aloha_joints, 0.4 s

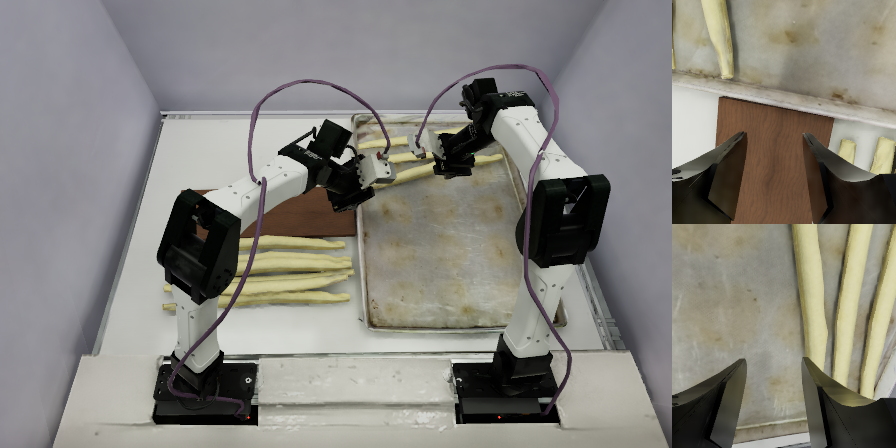R joints 5 121 111 -66 -23 -93, 464 -224 133, 18 40 -90, 96 15 25, 45. L joints -34 115 92 -31 21 42, 396 -4 111, 25 -61 -75, -97 -19 -17, 46. Camera -109 45 859, 50 -1 -87, -1 -100 1
[-0.595, 2.006, 1.599, -0.535, 0.370, 0.730, 0.54, 0.089, 2.103, 1.930, -1.151, -0.400, -1.632, 0.53]

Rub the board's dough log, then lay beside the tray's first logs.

[-0.674, 2.223, 1.905, -0.441, 0.265, 0.606, 0.55, -0.013, 2.264, 2.184, -1.264, -0.303, -1.768, 0.54]
